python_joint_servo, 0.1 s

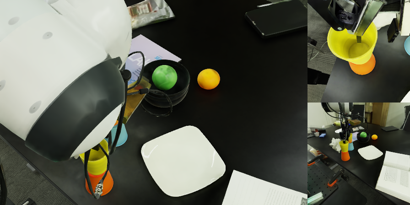R joints -36 36 49 -132 -44 138 -62, 447 135 157, -14 -4 -99, 94 31 -15, 43. Camera 103 -364 958, 50 45 -74, 67 -74 0
arm.servo_j([-0.633, 0.630, 0.852, -2.301, -0.768, 2.410, -1.087])
arm.gripper.move(0.043)

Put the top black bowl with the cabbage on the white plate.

arm.servo_j([-0.686, 0.577, 0.927, -2.298, -0.697, 2.359, -1.127])
arm.gripper.move(0.044)
